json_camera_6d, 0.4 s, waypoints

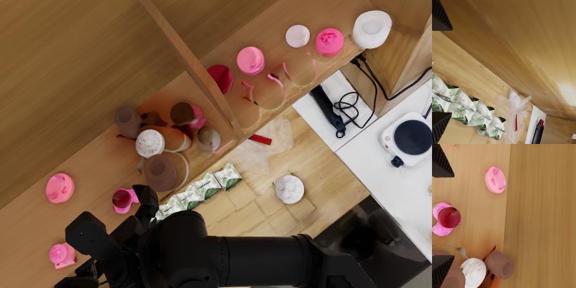R -204 124 834, -37 -35 86, 73 -68 4, 104. L -220 196 1248, 48 -58 66, 88 38 -30, 108. Camera 1309, -21 -25 -94
{"right": {"position": [-0.204, 0.124, 0.834], "rotation": [-0.575, -0.644, -0.504, 0.731, -0.682, 0.038], "gripper": 0.104}, "left": {"position": [-0.220, 0.196, 1.248], "rotation": [0.072, -0.721, -0.689, 0.876, 0.376, -0.302], "gripper": 0.108}}

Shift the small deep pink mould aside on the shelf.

{"right": {"position": [-0.206, 0.118, 0.851], "rotation": [-0.569, -0.644, -0.511, 0.734, -0.678, 0.036], "gripper": 0.064}, "left": {"position": [-0.220, 0.196, 1.248], "rotation": [0.072, -0.721, -0.689, 0.876, 0.376, -0.302], "gripper": 0.108}}
